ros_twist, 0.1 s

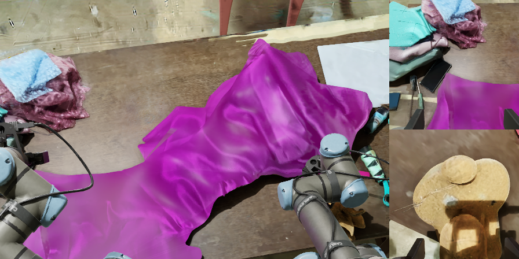R 208 -474 78, -23 -13 -96, 52 -86 0, 87. L 372 365 445, 50 3 -87, -1 -100 -3, 87. Camera -308 68 1720, 47 -10 -88, -20 -98 0

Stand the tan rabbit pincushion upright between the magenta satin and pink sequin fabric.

right_twist: {linear: {x: -0.001, y: -0.002, z: -0.016}, angular: {x: 0.00, y: 0.00, z: 0.00}}
right_gripper: {position: 0.087}
left_twist: {linear: {x: 0.000, y: 0.000, z: 0.000}, angular: {x: 0.00, y: 0.00, z: 0.00}}
left_gripper: {position: 0.087}
